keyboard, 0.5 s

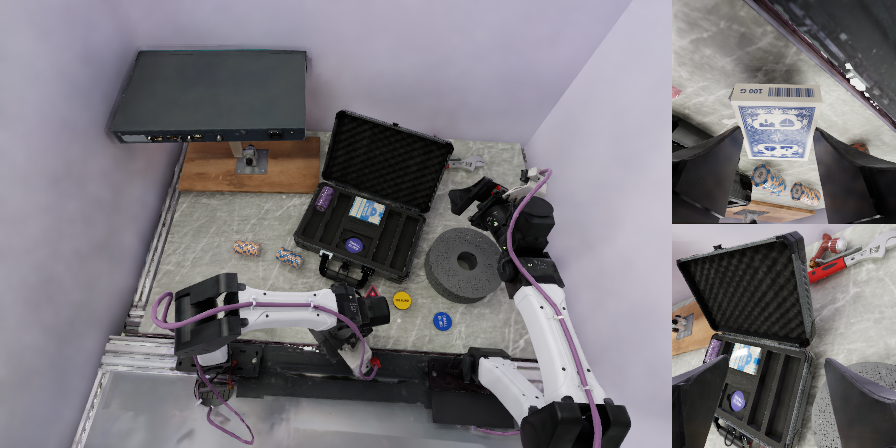R 317 696 422, -10 33 94, 87 48 -8, 87. L 1 900 188, -1 100 -1, -80 -1 -60, 64. Camera 956, 2 89 46, 100 -2 0

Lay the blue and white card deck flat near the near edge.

L> d1 f23 w3 k1 e8 j1 x13
